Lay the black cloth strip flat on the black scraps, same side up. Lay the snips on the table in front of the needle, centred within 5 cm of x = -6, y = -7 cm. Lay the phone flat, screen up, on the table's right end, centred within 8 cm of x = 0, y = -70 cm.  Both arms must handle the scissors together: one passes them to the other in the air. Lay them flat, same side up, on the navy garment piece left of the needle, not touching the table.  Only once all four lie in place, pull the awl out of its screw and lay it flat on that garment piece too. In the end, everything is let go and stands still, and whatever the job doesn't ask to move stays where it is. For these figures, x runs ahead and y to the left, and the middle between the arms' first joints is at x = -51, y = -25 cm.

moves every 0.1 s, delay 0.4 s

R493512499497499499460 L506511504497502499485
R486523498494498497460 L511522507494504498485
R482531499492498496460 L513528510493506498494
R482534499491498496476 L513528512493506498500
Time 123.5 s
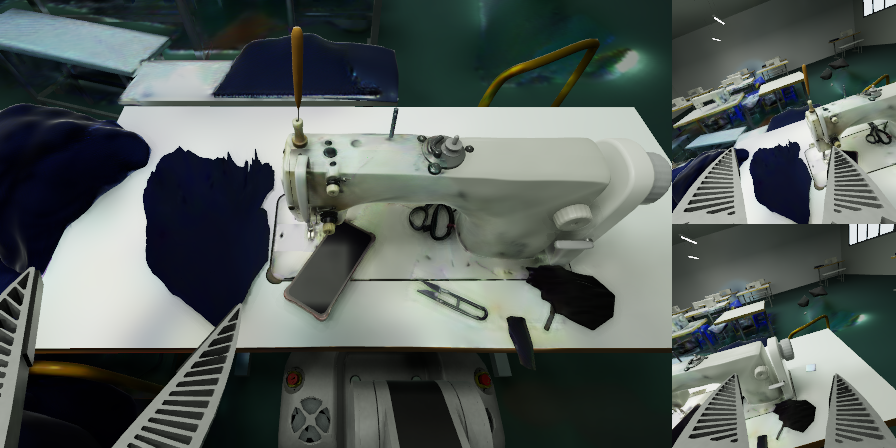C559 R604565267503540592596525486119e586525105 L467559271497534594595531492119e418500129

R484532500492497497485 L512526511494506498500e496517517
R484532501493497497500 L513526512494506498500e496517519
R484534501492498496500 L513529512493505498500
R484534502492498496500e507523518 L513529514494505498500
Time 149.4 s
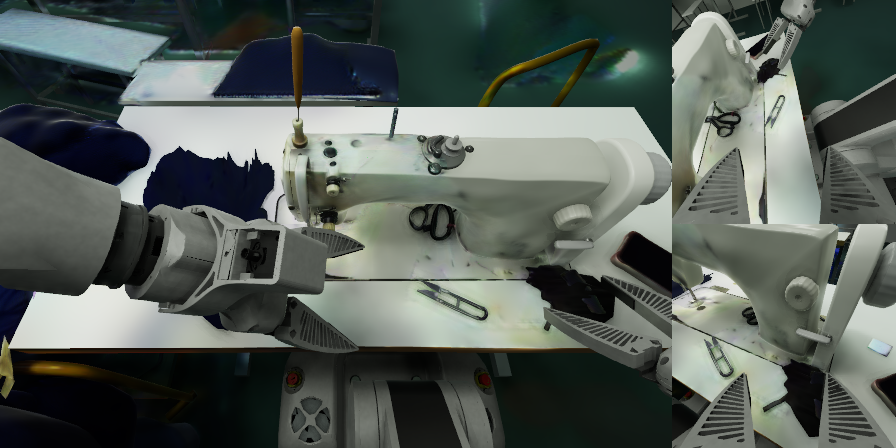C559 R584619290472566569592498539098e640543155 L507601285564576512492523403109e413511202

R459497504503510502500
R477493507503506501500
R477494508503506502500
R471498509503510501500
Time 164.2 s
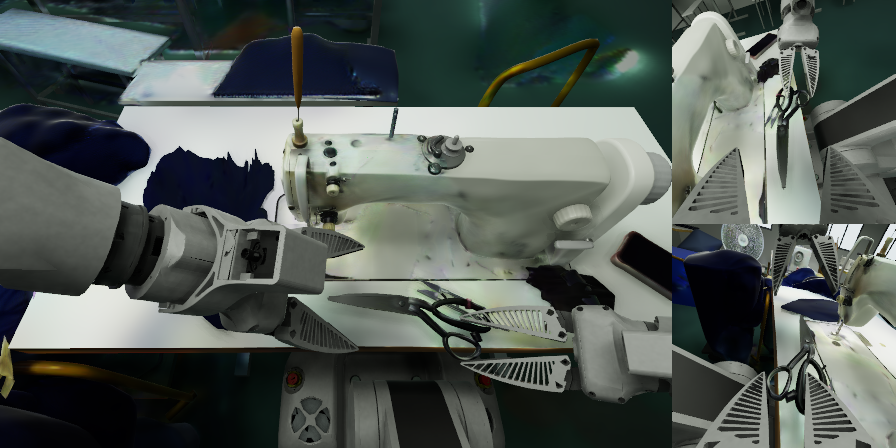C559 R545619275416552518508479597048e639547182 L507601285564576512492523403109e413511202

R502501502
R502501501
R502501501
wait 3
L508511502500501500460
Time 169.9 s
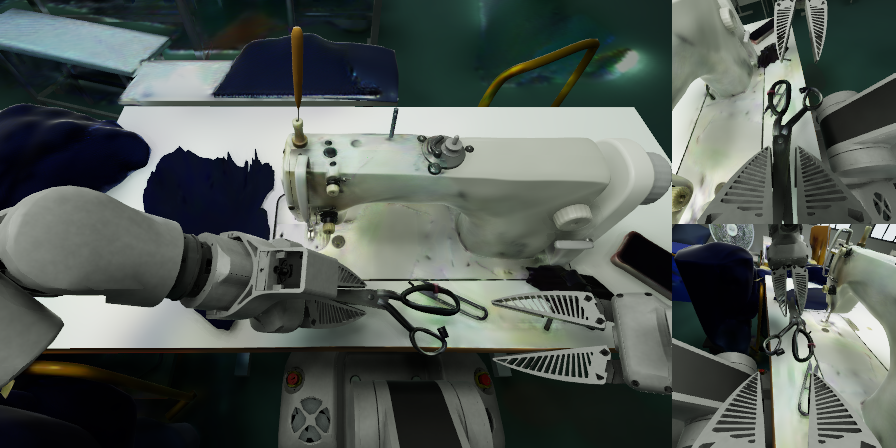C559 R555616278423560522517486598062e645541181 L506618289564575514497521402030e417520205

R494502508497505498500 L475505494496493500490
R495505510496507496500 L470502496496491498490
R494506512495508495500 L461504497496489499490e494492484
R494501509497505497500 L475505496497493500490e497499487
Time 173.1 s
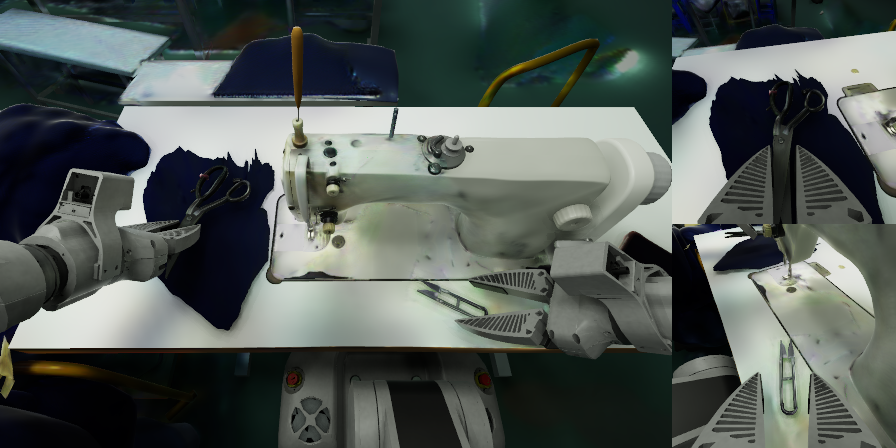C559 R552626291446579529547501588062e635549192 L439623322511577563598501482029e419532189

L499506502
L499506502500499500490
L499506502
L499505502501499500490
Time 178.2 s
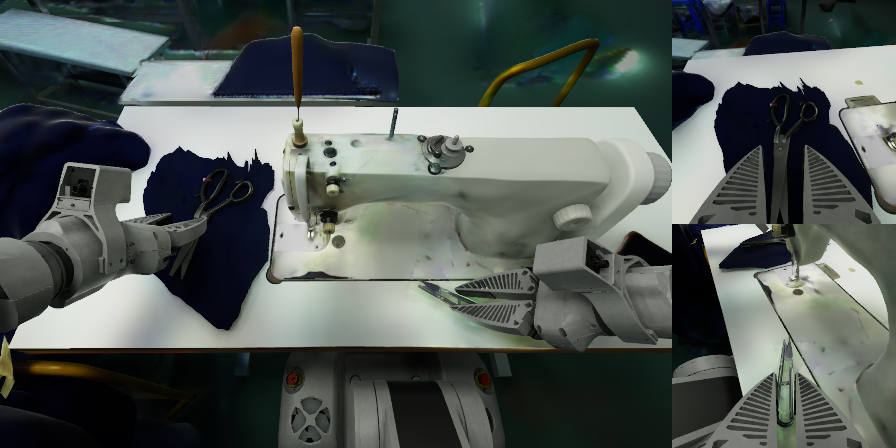C559 R547626291446580526542500591022e632549197 L440618322509574566599500487051e420534186

R459492499 L518477488510507497500
R458493500 L516475489511507497500
R459495500 L517475488510507496500
R462499503 L517475489510507496500
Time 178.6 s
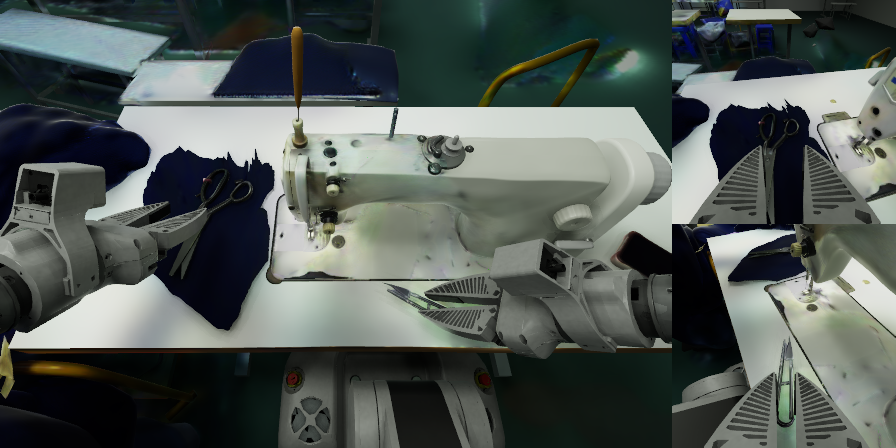C559 R533623289446580525542500591022e625553200 L446606319518565574598497479051e418532174

R462501503 L517474490511507497500
R463501504 L516474490511506497500
R464503504 L518473490511507496500
R466506504 L519471491512507495500
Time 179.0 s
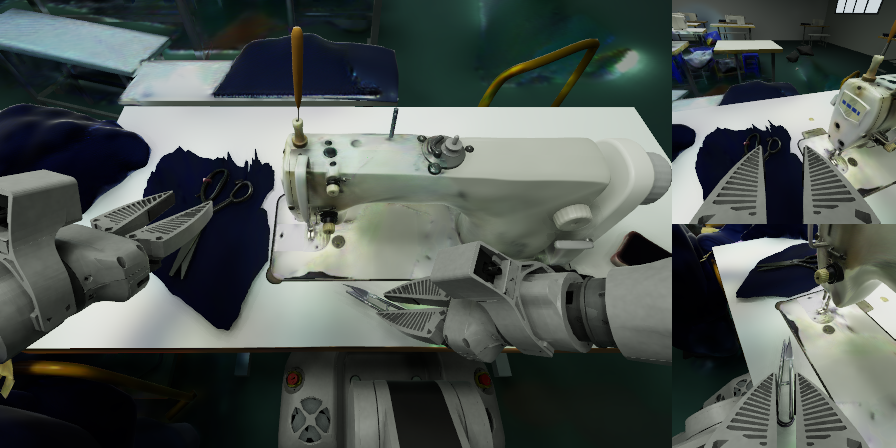C559 R516623288445579525541500591022e613556204 L453593315531550581594495467051e417530163

R472505503 L514476493510505496500
R481510503 L515476495511505496500
R488517503 L519472498514507495500
R493515502 L515480499510505496500
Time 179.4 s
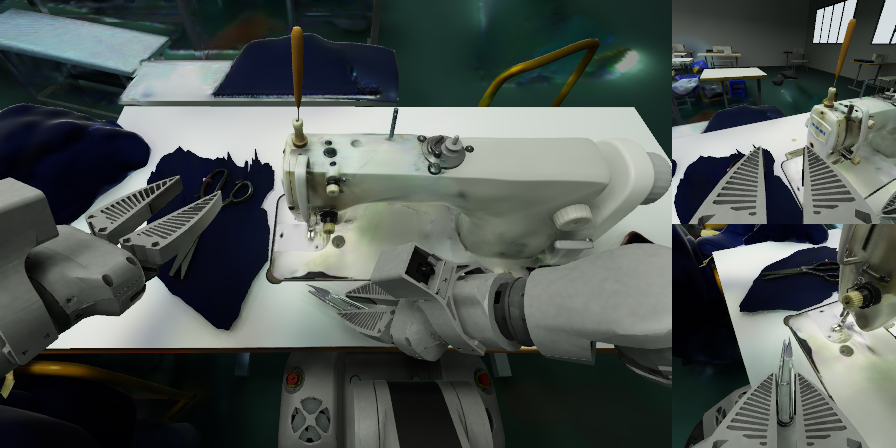C559 R504625289445580525542500591022e604557207 L460583312540536584591496459051e419530157

R496506501 L515479504511504495500
R498501501 L522476506514505493500
L513482505511503495500
L514482510511503495500
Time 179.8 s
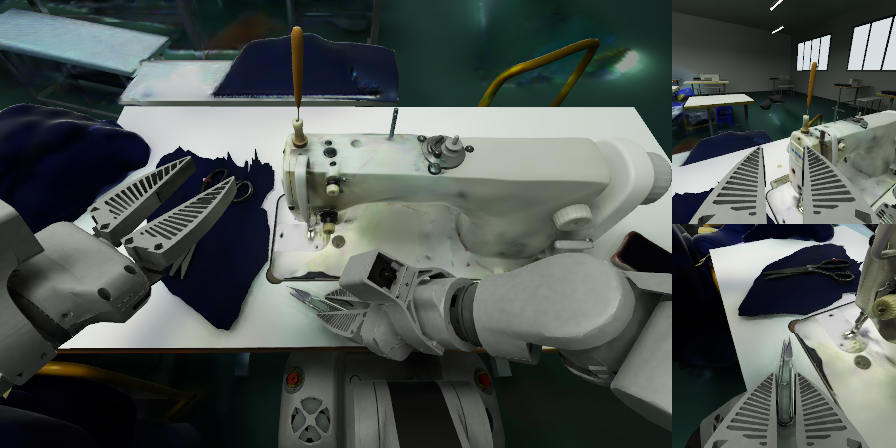C559 R497630290445579526542500591022e598558207 L467573310549519585587497451051e422534155

L521482512513504493500
L515484511510503494500
L511487511509502495500
L512489511508502496500
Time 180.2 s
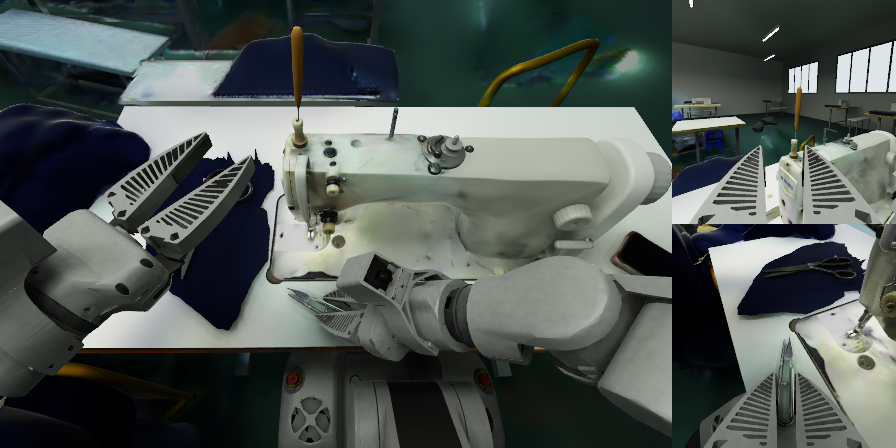C559 R496631290445579525542500591022e597558207 L474566312555502583583497445051e426540158

L511490511507501496500
L510491509506501497500
L507495505504501498500
L505496504504501498500
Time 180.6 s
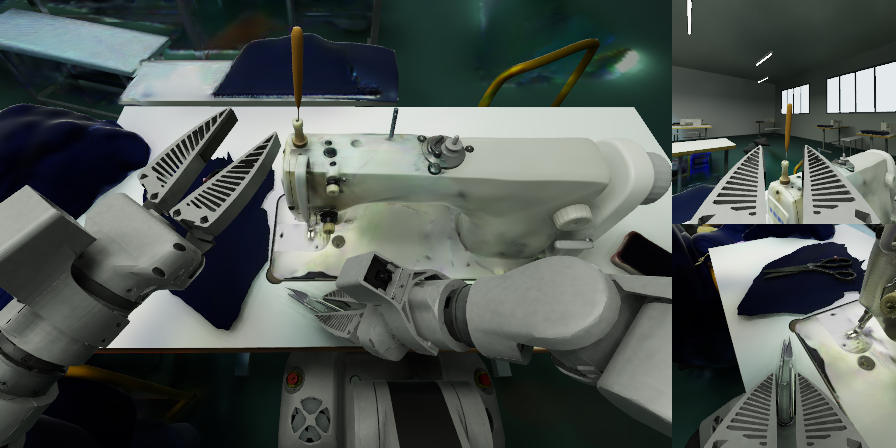C559 R496631290445579526542500591022e597558207 L482561316558485580581498441051e432548167

L506496503504501498500
L505496504503501499500
L504496503502501499500
L504497503502501499500
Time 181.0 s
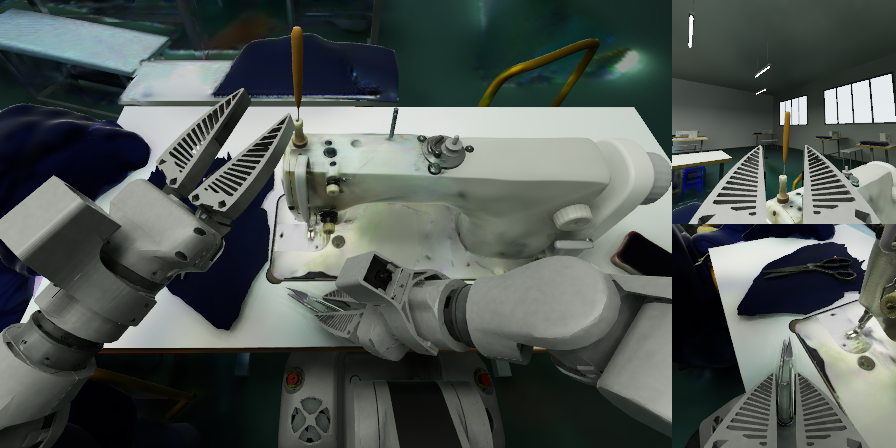C559 R496631290445579526542500591022e597558207 L484558319559478578580498440051e435551172

L505497503503501498500
L504496503503500498500
L502496502
L501497500
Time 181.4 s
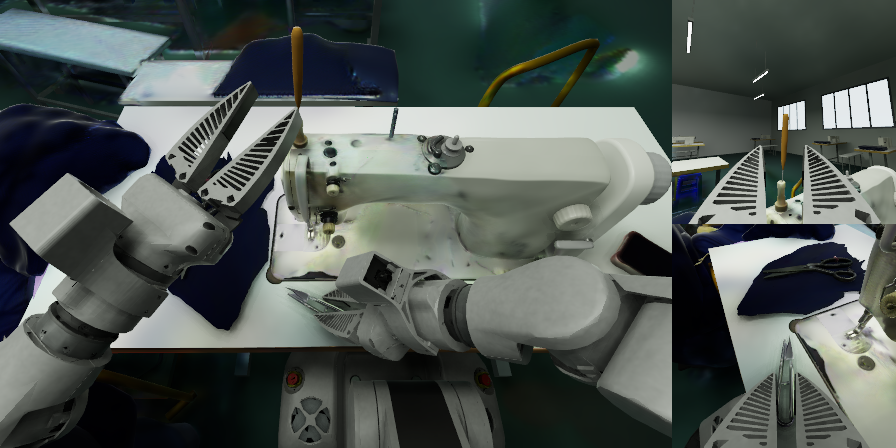C559 R496631290445579526542500591022e597558207 L486558320559475577579499439051e437552176

hold
hold
hold
R500500500500500499522 L507495507
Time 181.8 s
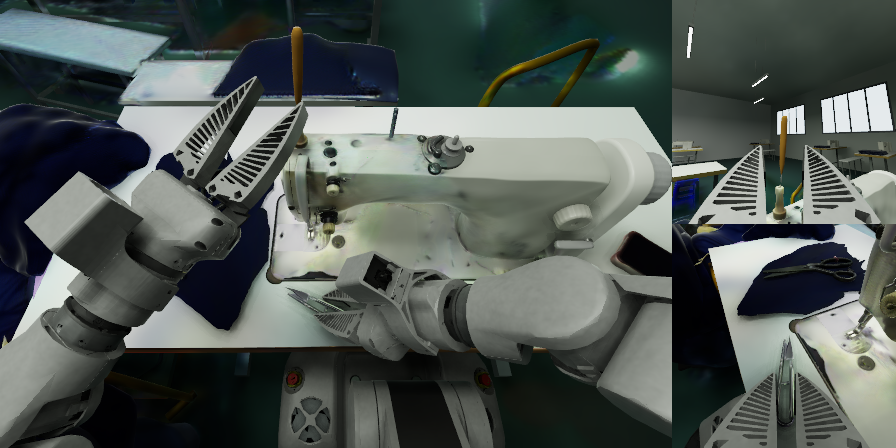C559 R496631290445579526542500591022e597558207 L487557321559472576579499438051e439553179

R500500500500500499522 L513492515501501500500
R501500500500500500519 L516491518
L514492518
R503491498 L509496511
R504481497 L503499504
R505469495
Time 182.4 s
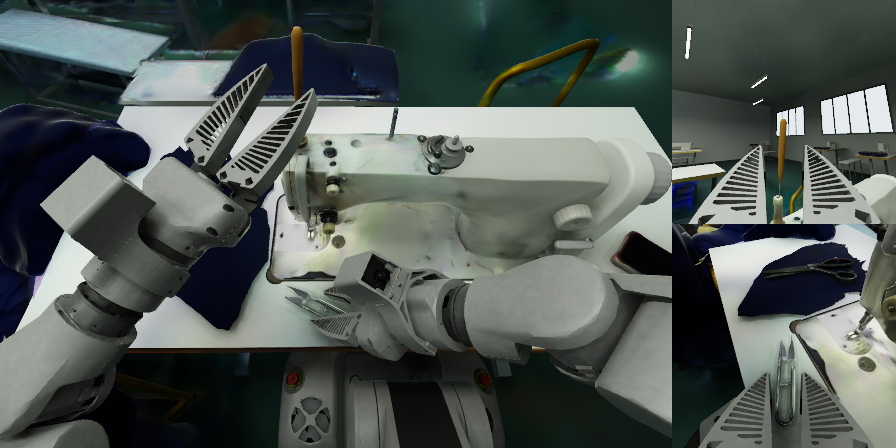C559 R496631290445579525541500591041e597558207 L491555324559471575578499438051e440554181

R506466494 L501502500
R504475496 L501502500
R504480495 L501502500
R505480495
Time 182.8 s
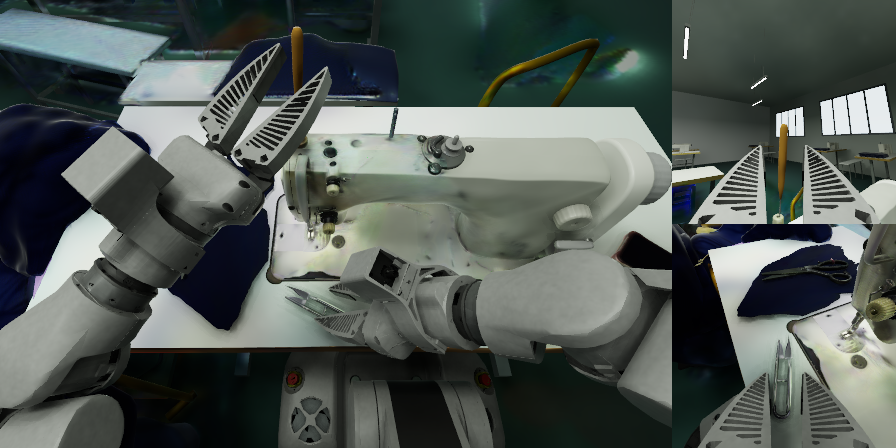C559 R498627290445580526542499591042e598558208 L493552328559470575578499438051e441554184

R505480495
R503483496
R500489497
R500490497e506496506
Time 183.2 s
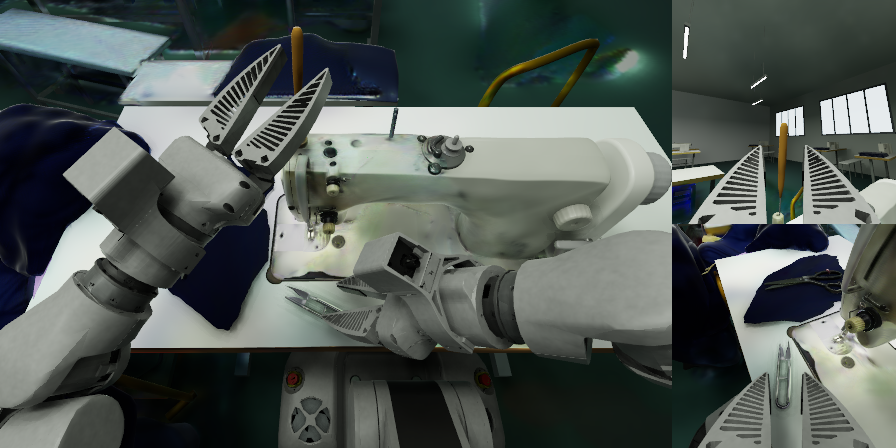C559 R501617288445580526542500591042e601557209 L493553328559471575578499438051e441554184

R501490496e507496506
R503490499
R501491498
R500491498
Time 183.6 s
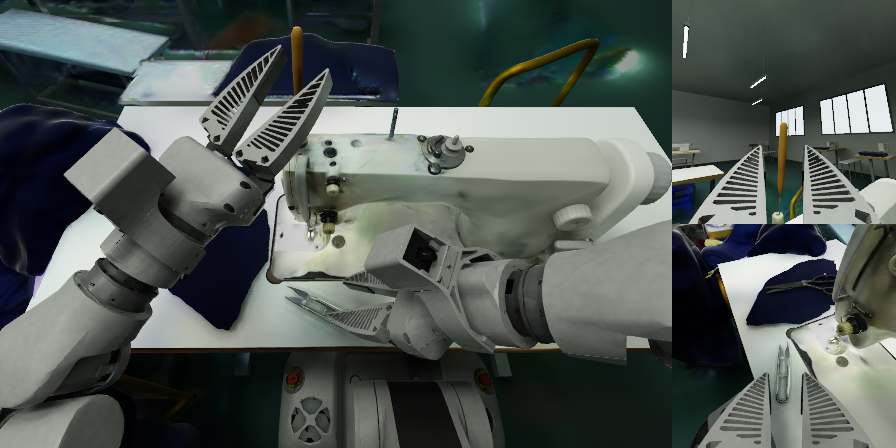C559 R503613287445580525542500591042e603556209 L493553328559471575578499438051e441554184

R500492498
R500492498
R500492497
R498493497e504496505
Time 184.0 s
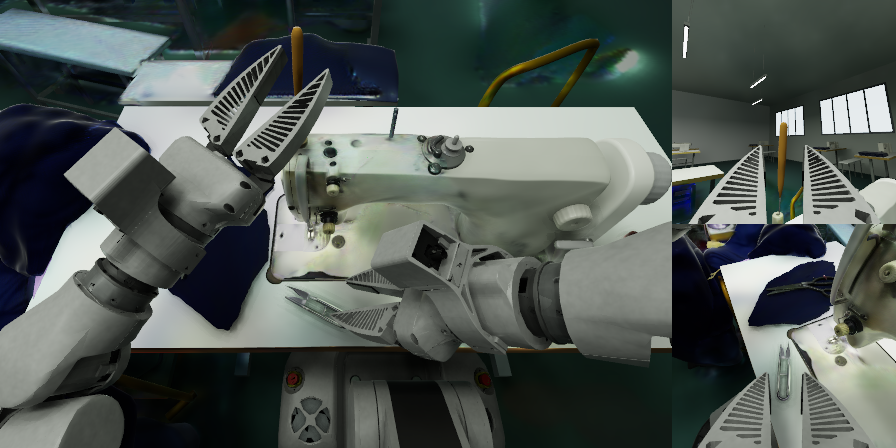C559 R504611287445580526542500591042e605555211 L493553328559471575578499438051e441554184

R498495498e504497505
R499496501
R498497499
R498497499
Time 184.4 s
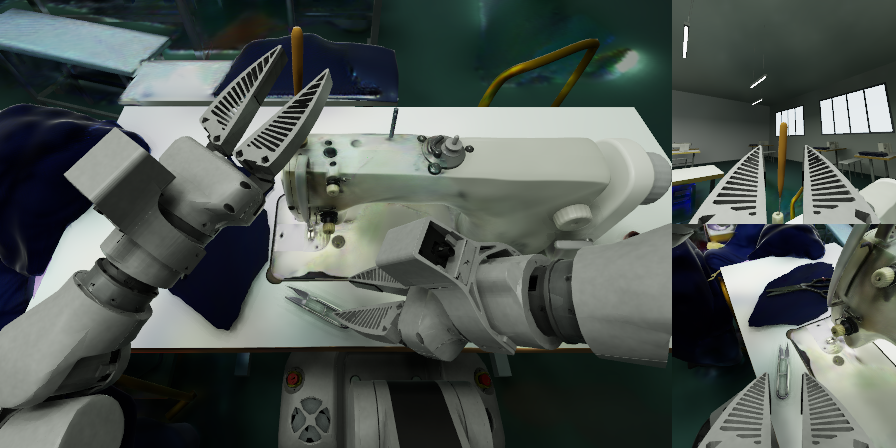C559 R505609287445580526542500591042e605555211 L493553328559471575578499438051e441554184

R497497499
R497497499
R498498499
R498499499
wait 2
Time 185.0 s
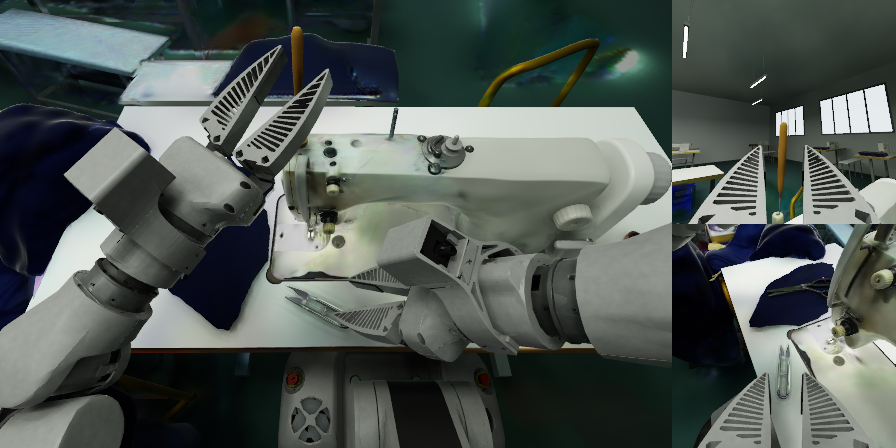C559 R505609287445580526542500591042e606554212 L493553328559471575578499438051e441554184

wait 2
L500500500501500500460
L500500500501500500460
L500499501501500500469
L501499500500500500491
